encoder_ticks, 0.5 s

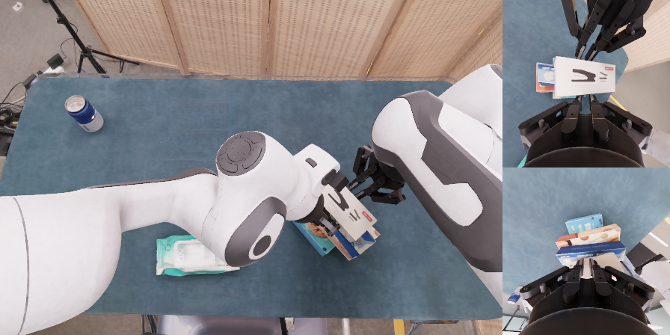R joints -1 3 -2 -126 19 115 -2, 482 -212 224, -19 30 -93, -82 -57 -1, 14. L joints -136 -22 97 -137 -8 157 -31, 410 -144 216, -2 -51 -86, -66 -64 39, 14. Camera 262 -13 864, 35 5 -94, 13 -99 0
2042,2083,2026,612,2261,3360,2020,14,506,1794,3151,485,1955,3835,1693,14

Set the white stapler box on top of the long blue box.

2039,2138,2027,624,2274,3374,1978,14,376,1773,3278,510,1958,3904,1688,14
